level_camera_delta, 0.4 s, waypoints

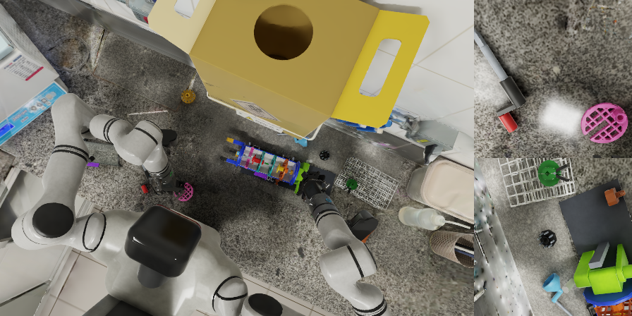R 198 773 33, -1 86 51, -59 41 -70, 0. L -200 851 -14, -1 94 -34, 100 1 -2, 12. Camera 933, 0 99 11, 100 0 0

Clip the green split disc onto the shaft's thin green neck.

R537517466521464474500 L498502496499501500499
